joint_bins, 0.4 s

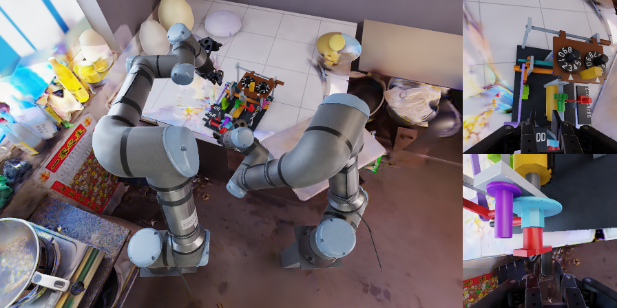R joints -35 -115 -127 3 79 -273, 488 63 42, 45 31 -84, -45 -73 -51, 26. L joints -91 -112 -83 -65 69 25, 677 64 240, 16 -36 -92, -50 -83 24, 27. Camera -122 18 1068, 47 0 -89, -4 -100 -2

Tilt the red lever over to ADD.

130 143 122 118 127 130 76 128 128 128 128 128 128 79
